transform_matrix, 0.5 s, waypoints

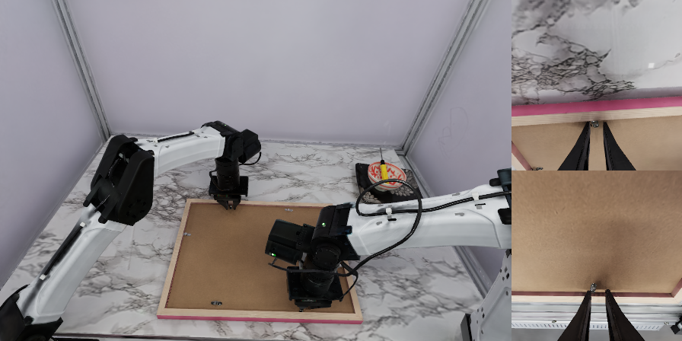R 111 -107 37, -1 1 -100, 2 -100 -1, 20. L 387 77 28, 5 -4 -100, -1 -100 4, 18. Camera -167 24 640, 76 -2 -65, 1 -100 4
right matrix: 1.000 0.021 -0.010 0.111 0.021 -1.000 0.011 -0.107 -0.010 -0.011 -1.000 0.037; gripper: 0.020
left matrix: 0.998 -0.013 0.054 0.387 -0.011 -0.999 -0.042 0.077 0.055 0.041 -0.998 0.028; gripper: 0.018

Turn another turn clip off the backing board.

right matrix: 1.000 0.007 0.009 0.109 0.007 -0.999 0.033 -0.101 0.009 -0.033 -0.999 0.043
left matrix: 0.998 0.003 0.068 0.392 0.007 -0.998 -0.057 0.079 0.068 0.057 -0.996 0.043; gripper: 0.020
